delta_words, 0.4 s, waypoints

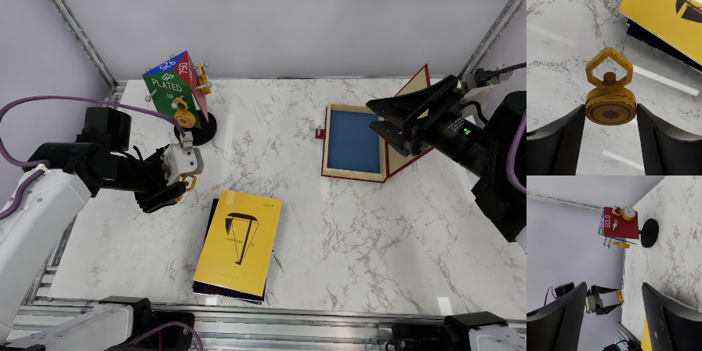R 178 399 339, -56 15 82, 33 94 5, 56. L -224 556 280, 44 84 30, 31 17 -94, 52. Camera 704, -4 87 48, 100 5 0

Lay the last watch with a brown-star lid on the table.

R right 100 down 6 away 46 tipaway 24 cw 15 tipright 22 open 1 L left 115 down 35 near 11 tipnear 17 ccw 8 tipleft 23 close 14
